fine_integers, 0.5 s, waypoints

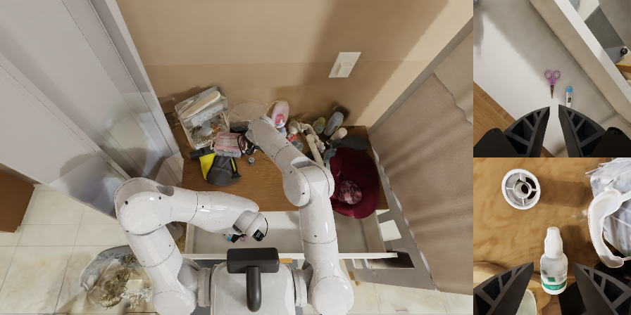R 585 -57 33, 25 -1 -97, 59 80 14, 45. L 190 13 49, 1 -1 -100, -77 64 -1, 20. Camera 48 26 1031, 43 2 -90, 0 -100 -2
58545,-5669,3286,9229,27468,1043,4493,18990,1345,4909,-13267,28446,-115,2031

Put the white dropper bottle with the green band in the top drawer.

58829,-5619,2078,9038,27486,927,0,19014,1330,4923,-13133,28520,-37,2115
